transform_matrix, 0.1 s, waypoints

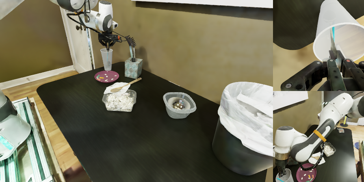R 682 478 185, 19 36 -91, -86 51 2, 10. Camera 137 -496 519, 56 61 -56, 76 -65 5
matrix: -0.474 -0.859 0.194 0.682 -0.779 0.511 0.362 0.478 -0.410 0.020 -0.912 0.185; gripper: 0.010

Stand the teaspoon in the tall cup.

matrix: -0.459 -0.860 0.224 0.683 -0.778 0.511 0.365 0.480 -0.428 -0.007 -0.904 0.178; gripper: 0.000
